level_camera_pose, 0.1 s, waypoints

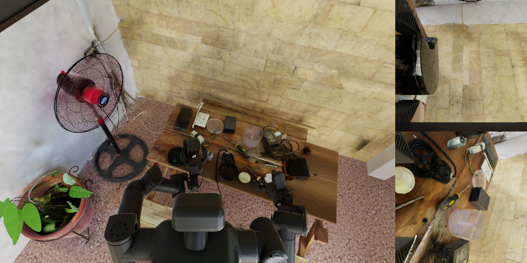R 339 1111 473, -23 58 78, 96 -1 29, 108. L -17 1163 676, -9 0 100, 100 0 9, 99. Camera 1244, 1 83 55, 100 -1 0
R585778368477558578596499529108 L496791419491500600600500509099

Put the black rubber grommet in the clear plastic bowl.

R586779370480562576597500525068 L496789415491501600600500509098
